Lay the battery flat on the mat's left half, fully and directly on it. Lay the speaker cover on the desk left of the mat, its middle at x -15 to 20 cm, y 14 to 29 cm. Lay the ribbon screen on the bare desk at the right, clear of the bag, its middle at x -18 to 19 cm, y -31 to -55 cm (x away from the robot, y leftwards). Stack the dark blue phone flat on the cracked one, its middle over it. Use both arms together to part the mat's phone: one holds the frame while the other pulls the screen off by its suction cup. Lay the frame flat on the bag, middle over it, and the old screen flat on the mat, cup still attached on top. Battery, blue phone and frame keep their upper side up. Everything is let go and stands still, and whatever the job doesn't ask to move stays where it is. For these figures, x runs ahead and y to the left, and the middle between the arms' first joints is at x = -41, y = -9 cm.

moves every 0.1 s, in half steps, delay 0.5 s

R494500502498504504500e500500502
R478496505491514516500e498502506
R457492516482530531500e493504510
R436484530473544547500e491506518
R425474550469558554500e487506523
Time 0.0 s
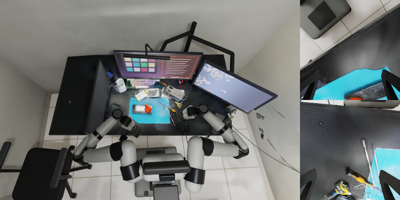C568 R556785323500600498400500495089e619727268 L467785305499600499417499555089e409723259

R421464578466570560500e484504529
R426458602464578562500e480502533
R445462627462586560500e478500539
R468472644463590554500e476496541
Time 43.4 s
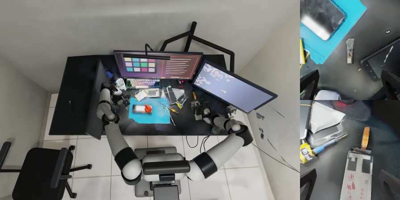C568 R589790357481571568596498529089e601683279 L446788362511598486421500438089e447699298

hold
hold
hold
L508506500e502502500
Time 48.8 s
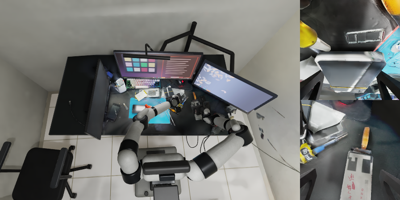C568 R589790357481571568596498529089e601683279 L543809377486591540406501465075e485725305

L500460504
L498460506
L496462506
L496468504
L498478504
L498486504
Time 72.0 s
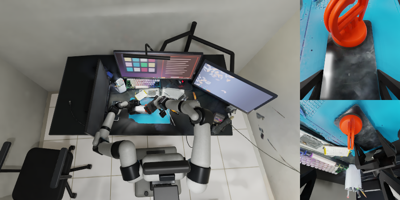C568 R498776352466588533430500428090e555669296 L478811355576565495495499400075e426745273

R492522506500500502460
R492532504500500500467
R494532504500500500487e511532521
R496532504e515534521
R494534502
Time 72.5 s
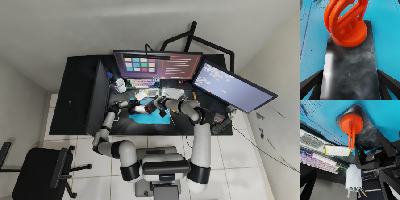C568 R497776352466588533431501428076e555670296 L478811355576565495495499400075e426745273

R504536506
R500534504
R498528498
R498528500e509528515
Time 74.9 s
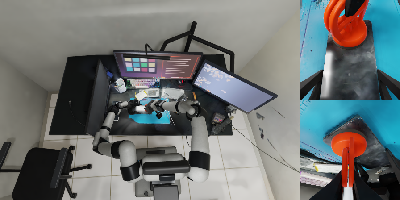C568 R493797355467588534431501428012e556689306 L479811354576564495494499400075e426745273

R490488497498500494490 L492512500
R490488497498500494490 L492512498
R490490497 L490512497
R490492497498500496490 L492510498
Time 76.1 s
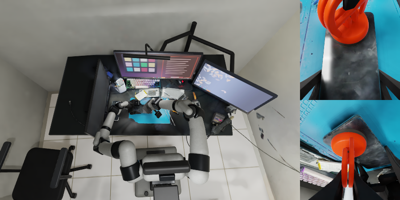C568 R492793355477591533431509428012e552686305 L479811355577564495493500400075e426745274

R490490497498500496490 L496506500
R490490495498500496490 L496504500
R492490496498500494490
R494496498
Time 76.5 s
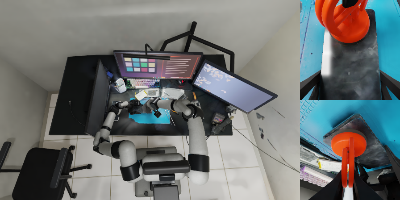C568 R491792355480592533431511428012e550685305 L479811355577564495493500400075e426745274

R494498498
R496500496
R498500496
R496500496
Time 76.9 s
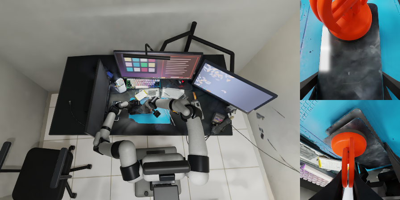C568 R490791355484593533432513428012e548684304 L479811354577564495494500400075e426745273

hold
hold
R498500496
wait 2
L498496502500500500514
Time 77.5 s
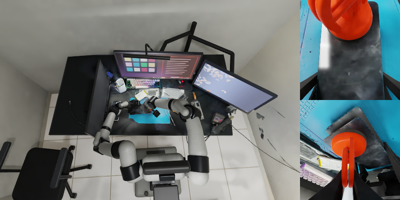C568 R490790355484593533432514428012e547684304 L479811354577564495494500400075e426745273

L498490500500500500514
R504502502500500506490 L500492500500500500510
R510504503501500512490 L502492502
R510506499501500516490 L504492502
R514508501501500516490 L504492500
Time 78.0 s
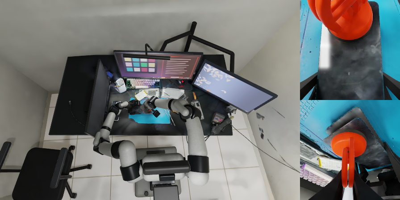C568 R490790355484593533431514428012e547684304 L479811354577564495494500400079e426745273

R524510497499500512490 L506492500
R528508496500498508490 L506492502
R534504498 L504492502
R534500498 L504492502
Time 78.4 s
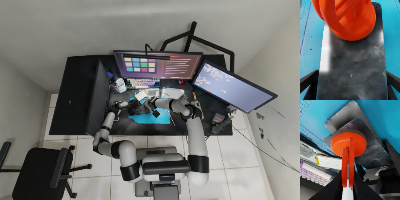C568 R489790355479592533431510428012e549684304 L478811354576564495495499400088e426745273

R534498500 L504494500
R534496500 L504496500
R524500499 L504496500
R522502497500500504490 L504496500
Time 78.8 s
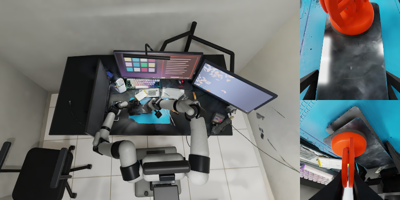C568 R494791354474591533431506428012e554683304 L478811354576564496495499400088e426745273

R526502498500498506490 L504496500
R536504496
R540504500500500504490e538504496
R532502498500500506490e540506496
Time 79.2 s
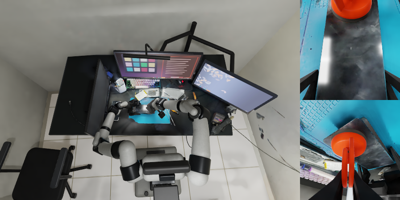C568 R499791354474591533430507429012e558682303 L478811354576565495495499400088e426745273

R532504496500500508490
R520504495
R520504493
R527506490500498504490
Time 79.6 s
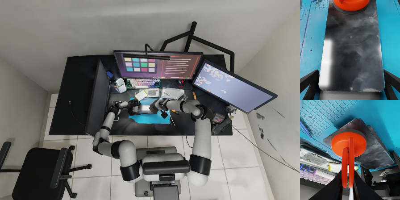C568 R505791354473590534431506428012e562681302 L478811354576564495494499400088e426745273

R535508488500498506490
R535506490e539506490
R533504492500500506490e541506490
R531504490498500506490
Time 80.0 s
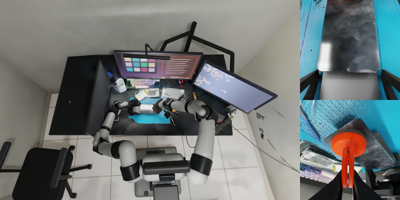C568 R509791354470589534430504428012e567682301 L478811354576564495494499400088e426745273

R527506490
R511504481 L500500500500500500466
R504502470 L500500500500500500466
R500502464e527500490 L500500500500500500479
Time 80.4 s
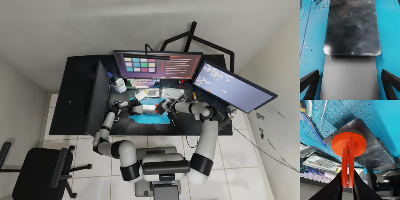C568 R515792353468588534430503428012e572682300 L478811354576564495494500400088e426745273

R506502470502498500490e529502490 L500500500500500500481
R507500476 L500500500500500500481
R508504472 L500500500500500500481
R508504474
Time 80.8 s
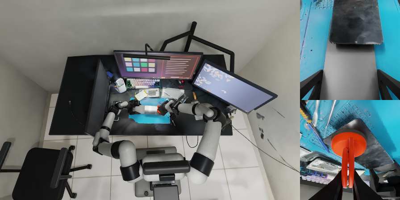C568 R517792349466588532431500427012e576682299 L478811354576564495494500400074e426745273

R509504477502498500490
R505502476e523504489
R506502472e525506489
R504502472
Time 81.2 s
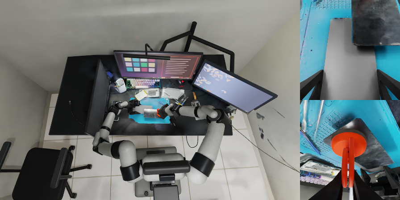C568 R516792343465588531432499427012e579681297 L478811354576564495494500400074e426745273

R504502472502498498490
R504504470
R508504474
R507502488e518508493
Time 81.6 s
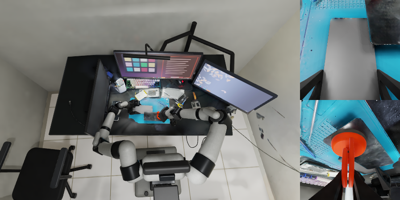C568 R517792338464588532433499426012e581681296 L478811354576564495494500400074e426745273

R506500500e516508495
R506502502 L500492500
R504504498 L500482500
R504502498 L498472504
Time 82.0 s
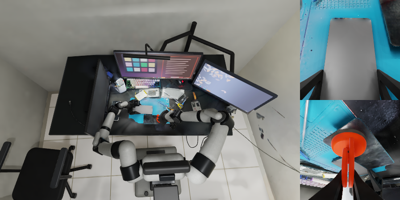C568 R516792331464588530434499425012e583681295 L478811354576564495494500400074e426745273

R504502498 L496470508
R504502498 L496470508
Re514512499 L498474506
Re514512499 L498476508
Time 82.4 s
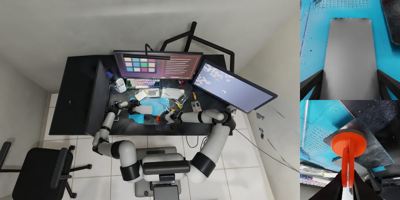C568 R516792332464588532434500425012e585681294 L478810354576565495494499400074e425744273

L495480510
L495482510
R498498504 L495484510
L493484510
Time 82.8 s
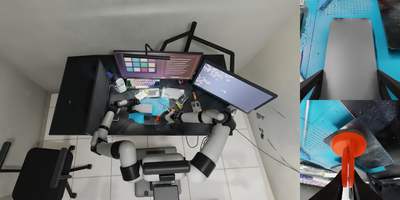C568 R517792331465588532434501425012e585682294 L478804356576565496495500400074e424742273

L495484510
L493486510
L494488508
L496488508
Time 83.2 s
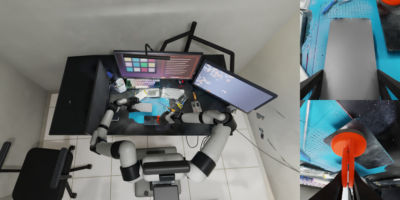C568 R517793331465588532433500425012e586683294 L477801357576565495494500400074e423740274

Re510508499 L496490508
Re510508499 L496490508
L496490508
R500502496 L494492506
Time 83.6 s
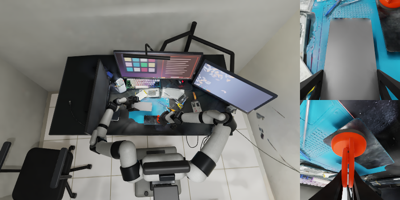C568 R517792331464588532434501425012e587683294 L477799358576565495494500400074e423739274

L494492506
L496492508
L496490508
L494492508
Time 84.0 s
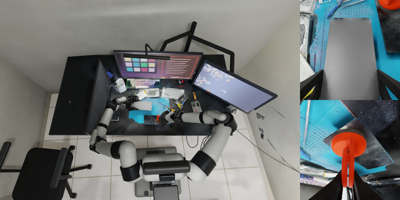C568 R517792332464588533433501425012e588684294 L477798359576565495494500400074e423739275

L494492508
L494492508
L494492508
L496494506
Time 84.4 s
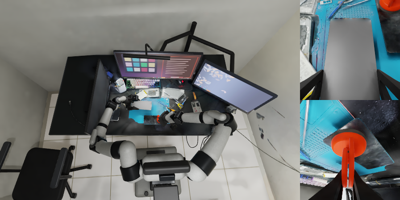C568 R517792331464588532434501425012e588684294 L476796359576565495494500400074e423738275

L496496506
L498498504
L498498504
L498498504
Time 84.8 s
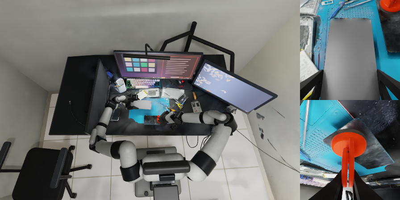C568 R517792331465588532434501425012e588684294 L476795360576565495493500400074e423738275

L498498504
hold
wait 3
R503508522
R504516542
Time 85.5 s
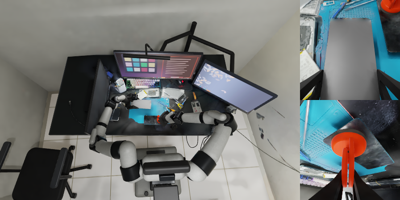C568 R517793331465588532434501425012e588684294 L475795360576565495494500400074e423738275

R507522552
R496520538
R493518516494496502490
R494516504
R494514498
R494516498
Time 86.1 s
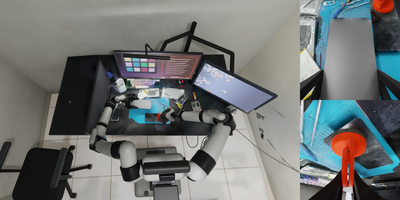C568 R519795339466588535432503427012e587686295 L475795360576565495494500400074e423738276

R494508498498498504533
R494502498498498504533
R494502496498498504527
R496502496498500504508
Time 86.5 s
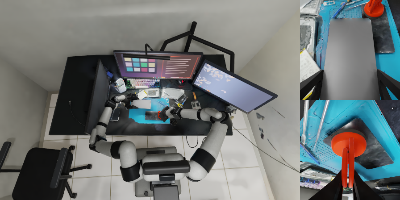C568 R519798342467588533433502426012e585689298 L475795360576565495494500400074e423738276

R496500496
R496500498
R496500496
R500484500500500502540
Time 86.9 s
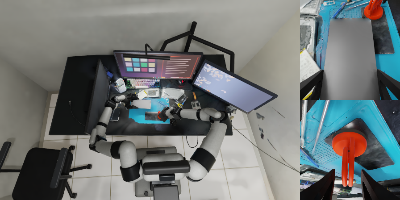C568 R519799341467589533433502426043e585690298 L475795360576565495494500400074e423738276

R500468500500500500540
R498448500500500500533
R500438498498500500514
R500456500500500500506
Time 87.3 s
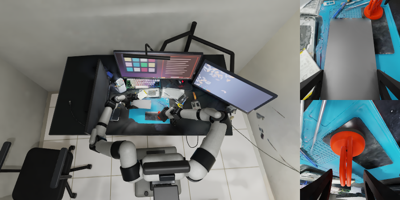C568 R518799341466588532433501426044e585689298 L475795361576565495494500400074e423738276

R500480502
R500500494
R500502492
R502502492
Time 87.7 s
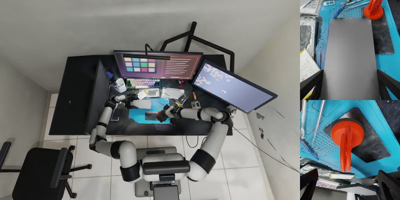C568 R518792341465588532433501425089e585686296 L475795361576565495494500400074e423738276

R502502496
hold
hold
hold
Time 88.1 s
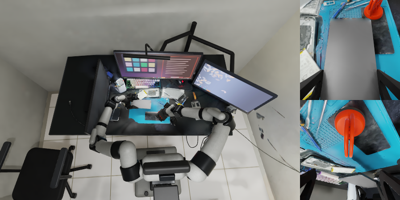C568 R517789342465587533433502425089e586683295 L475795361576565495494500400074e423738276

R529504514498506500500e506498494
R605510546498522500500e523494479
R700514576498538498500e544490461
R764506584502550498500e555488447
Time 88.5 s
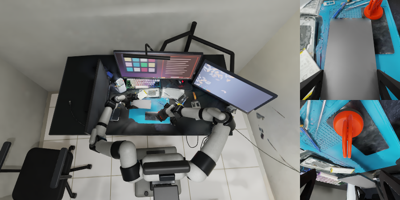C568 R518789342465588533433501425089e587683294 L475795361576565495494500400074e423738276

R747488562504546500500e549488447
R666484532504528500500e530492464
R571488514504512502500e513496483
R504492506
R490494505
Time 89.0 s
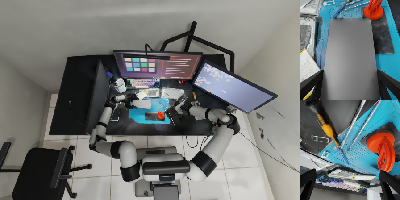C568 R550792352473589537419500441089e592682289 L475795361576565495494500400074e423738276

R492496504
R492496504
R494496504
R496498502
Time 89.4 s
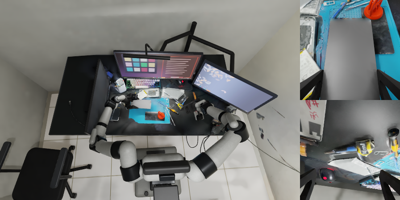C568 R574790356480589542411502454089e597681283 L475795361576565495494500400074e423738276

hold
hold
hold
L506502506e504504504
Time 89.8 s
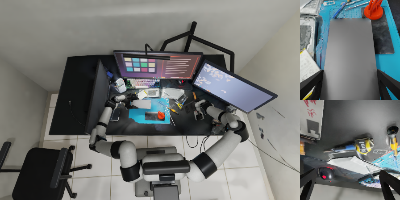C568 R573790356479588542412501453089e597681283 L475795361576565495494500400074e423738276

L519508521500494498490e515510513
L540514542502490498490e531518526
L561518562504486496490e548526537
L586518573502482496490e563530548
L610518579502480496490e579528555
L628514578502482496490e591522559
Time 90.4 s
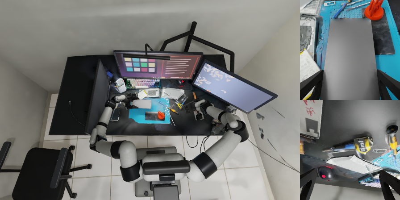C568 R573790356479588542412501453089e597681283 L477795362577564496496499400074e425739277

L644508571502486496490e601514560
L653504561502488498490e607504556
L655494551502490500490e607496550
L652486537500492502490e604488544
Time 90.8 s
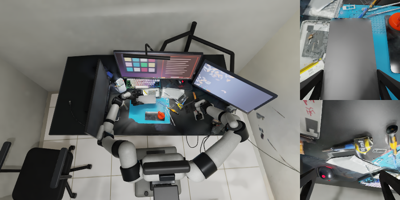C568 R573790356479588542412501453089e597681283 L490800376577563507509499400074e436744285

L641482526502494502490e592482535
L617480517504496502490e577480527
L590484507502498504490e557482517
L554490503e535488510
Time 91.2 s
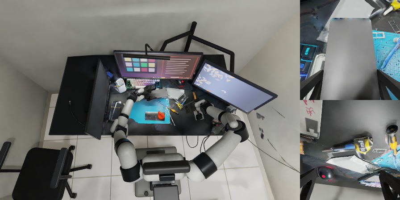C568 R573790356479588542412501453089e597681283 L517803388577563514519499402074e455745295

L520496503e514494503
hold
L494504504
L496502504
